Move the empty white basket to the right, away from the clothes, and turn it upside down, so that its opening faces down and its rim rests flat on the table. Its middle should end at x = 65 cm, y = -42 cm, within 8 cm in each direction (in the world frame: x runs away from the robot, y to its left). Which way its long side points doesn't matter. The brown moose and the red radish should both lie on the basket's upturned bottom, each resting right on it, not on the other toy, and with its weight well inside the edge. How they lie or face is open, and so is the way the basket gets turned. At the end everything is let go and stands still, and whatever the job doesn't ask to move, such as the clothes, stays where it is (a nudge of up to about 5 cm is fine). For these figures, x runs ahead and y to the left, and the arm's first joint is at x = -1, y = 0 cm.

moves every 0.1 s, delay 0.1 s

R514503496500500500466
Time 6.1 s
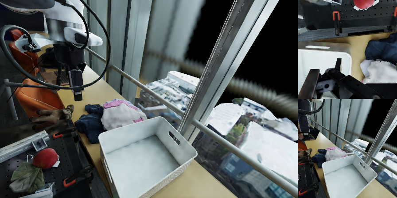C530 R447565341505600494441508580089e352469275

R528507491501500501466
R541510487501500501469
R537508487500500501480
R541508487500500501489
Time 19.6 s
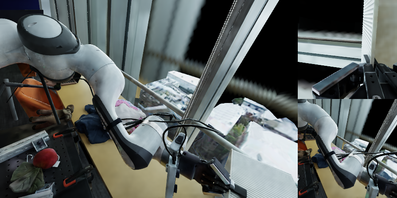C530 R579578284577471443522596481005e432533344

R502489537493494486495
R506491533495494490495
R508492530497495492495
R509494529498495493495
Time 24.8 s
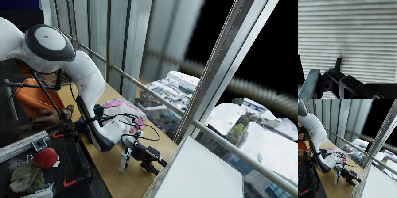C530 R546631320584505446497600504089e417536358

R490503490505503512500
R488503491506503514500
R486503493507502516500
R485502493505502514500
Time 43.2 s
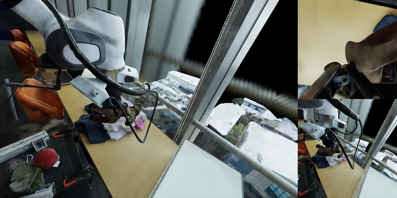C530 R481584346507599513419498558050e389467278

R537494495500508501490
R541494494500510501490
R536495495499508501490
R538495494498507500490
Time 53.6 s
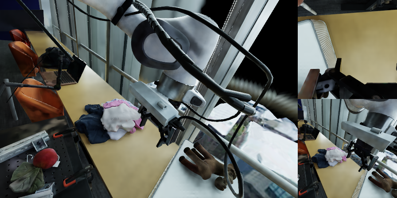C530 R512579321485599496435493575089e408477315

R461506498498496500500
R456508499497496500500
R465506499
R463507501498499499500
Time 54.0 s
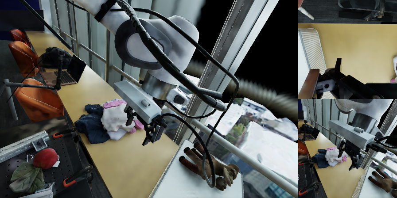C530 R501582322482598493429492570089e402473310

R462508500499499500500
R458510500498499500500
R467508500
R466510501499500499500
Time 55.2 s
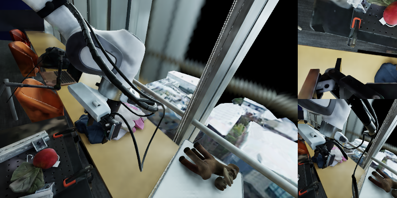C530 R466593325475596486421488560089e391467291

R467515503499500499500
R463517504499499499500
R471514503
R470515503499500499500e492499489
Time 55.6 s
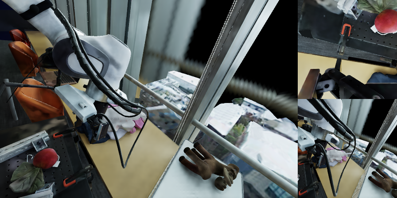C530 R457597326473595484419486557089e389466287

R468516503498499499500e492499491
R464519502498499500500
R473516501
R473518499498500499500
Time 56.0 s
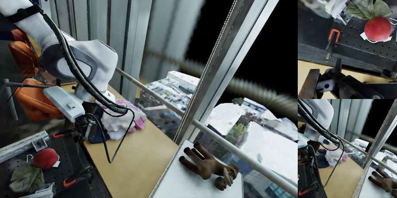C530 R444603328471594481416484552089e387466286

R471519500499500499500
R468520501499499499500
R472518501499500499500
R478519501
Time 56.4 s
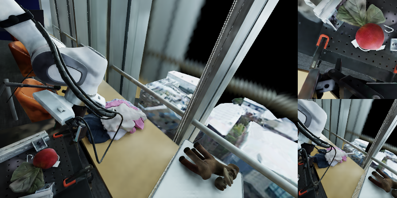C530 R434608328469593479414483548089e387466286

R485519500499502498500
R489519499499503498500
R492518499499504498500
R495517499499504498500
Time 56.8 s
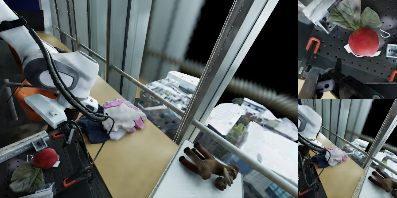C530 R429612328469593478413482546089e387466287

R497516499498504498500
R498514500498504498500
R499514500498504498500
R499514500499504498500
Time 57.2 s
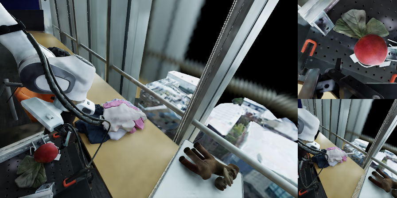C530 R427615327470593478413482546089e387466288

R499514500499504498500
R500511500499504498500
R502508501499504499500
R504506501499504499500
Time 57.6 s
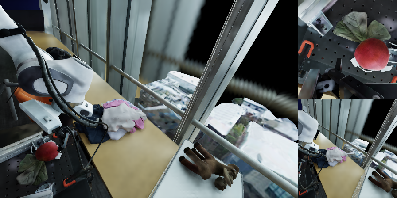C530 R425617327470593477413483546089e388466289

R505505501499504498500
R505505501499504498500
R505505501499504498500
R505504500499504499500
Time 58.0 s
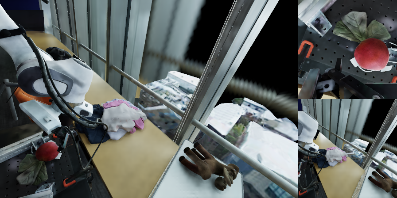C530 R425618327470593478413483547089e388466290

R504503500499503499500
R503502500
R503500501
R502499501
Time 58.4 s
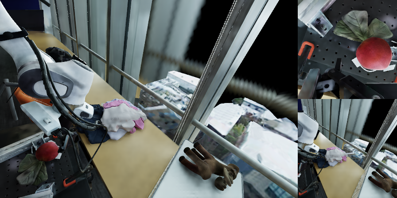C530 R426619327470593478414484549089e388466292

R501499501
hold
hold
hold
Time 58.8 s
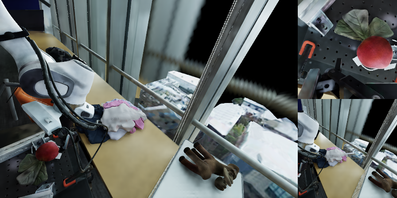C530 R426619327470593478414484549089e389466292

R493505504502494502500
R486510508504488503500
R481515512505482505500
R478519512506478505500
R480527504505483504500
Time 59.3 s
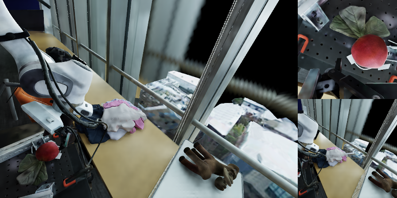C530 R423621330470593478411480541089e389466295

R483532497503489502500
R487533491501493501500
R492525490500495501500
R494521491500496500500
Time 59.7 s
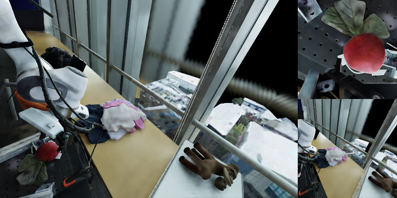C530 R418629331470593478408477532089e390468305

R495518494501496500500
R494517495501497501500
R493515495501497501500
R494514494501497501500
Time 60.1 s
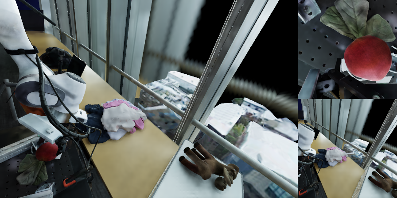C530 R417633330470593478408477531089e390469311

R495513494501497500500
R495512494501497500500
R495512494501497500500
R496509495501497501500
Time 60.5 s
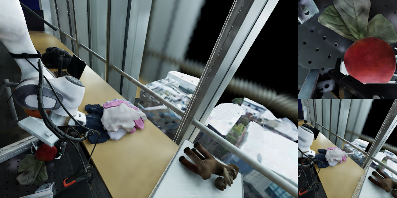C530 R416636329470593477408478531089e390471316

R497506495501497501500
R498504496502497501500
R499502497502497501460
R499502498502498501460
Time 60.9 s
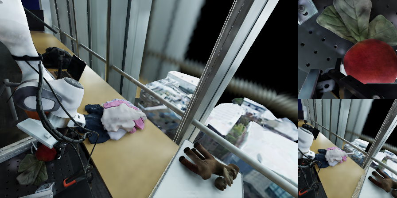C530 R416638329470593477407478531086e391472319

R499501497502498501460
R499501497502498501460
R498501496501499501460
R498501496501499500460
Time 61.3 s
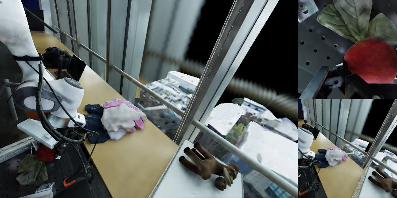C530 R416638329470593477407477529070e391472318

R498501496501499500460
R498501496
R498501496
R498501496
R498501496
R498501496
R498501496
R498501496
R498501496
R498501496
R498501496
R498501496
R498501496
R498478496
R498454496
R499432497
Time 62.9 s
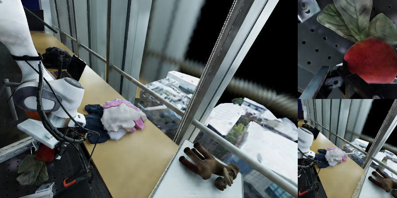C530 R418636327472592474406479527070e390470312

R495417503503502501490
R504415502506502502490
R518418497507500501490
R532435490506498500490
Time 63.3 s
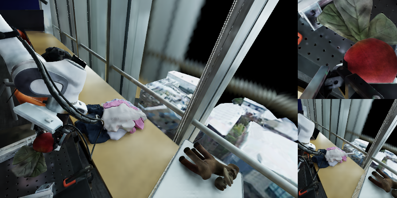C530 R419618328470592474406477526070e387466289

R539451486504496499490
R541465483502493499490
R530478485500494500490
R533482484499493500490
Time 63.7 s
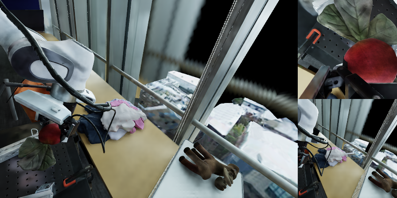C530 R431603326471594480405476522070e383467272

R537483483499493500490
R544482481499492500490
R537486482498493500490
R539486481498493500490
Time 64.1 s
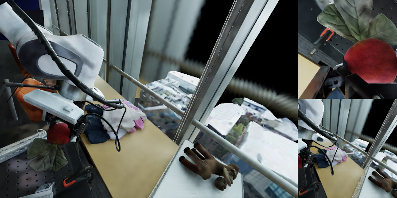C530 R441598323473594481404475516070e384467272

R541486481498492500490
R546484479498492500490
R538486481497493500490
R539486481497493500490
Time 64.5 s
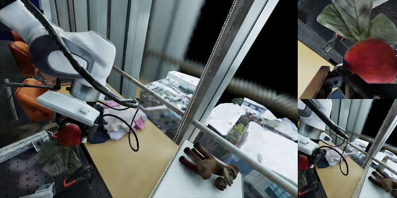C530 R452595320474595481404476510070e386467275

R540485482497493501490
R545484481497492501490
R536486485497494501490
R537487487498494501490
